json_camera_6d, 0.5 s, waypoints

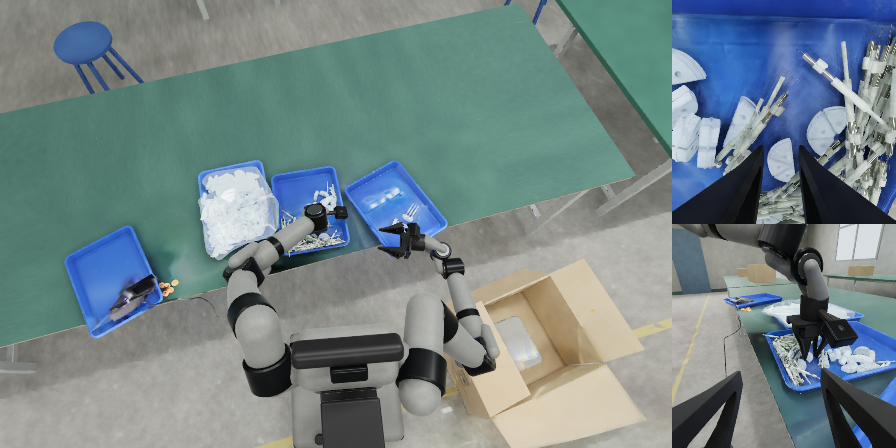R 148 48 1225, -100 -9 5, 10 -92 38, 59. L -67 15 1367, 2 40 92, 20 89 -40, 27. Camera 1284, -1 -39 -92
{"right": {"position": [0.148, 0.048, 1.225], "rotation": [-0.011, -0.382, -0.924, 0.097, -0.920, 0.380], "gripper": 0.059}, "left": {"position": [-0.067, 0.015, 1.367], "rotation": [0.979, -0.193, 0.064, 0.203, 0.895, -0.398], "gripper": 0.027}}

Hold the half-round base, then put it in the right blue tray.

{"right": {"position": [0.148, 0.048, 1.225], "rotation": [-0.012, -0.379, -0.925, 0.100, -0.921, 0.376], "gripper": 0.059}, "left": {"position": [-0.078, 0.018, 1.368], "rotation": [0.980, -0.186, 0.066, 0.197, 0.901, -0.385], "gripper": 0.000}}
